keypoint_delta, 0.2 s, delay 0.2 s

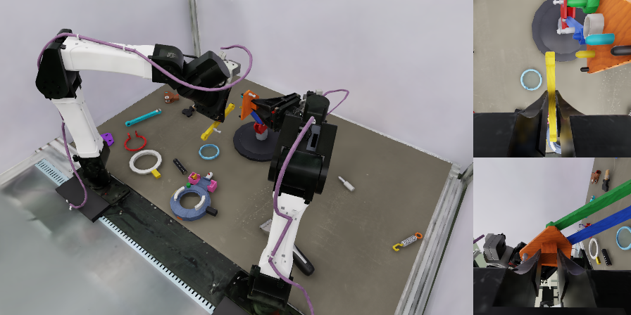R 58 547 720, -62 0 78, 1 100 1, 21. L -49 574 702, 45 71 54, 78 -1 -62, 10. Camera 776, 0 73 68, 100 1 0

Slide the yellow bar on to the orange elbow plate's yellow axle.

R500500500500520500500479500 L513491488491495514506494501
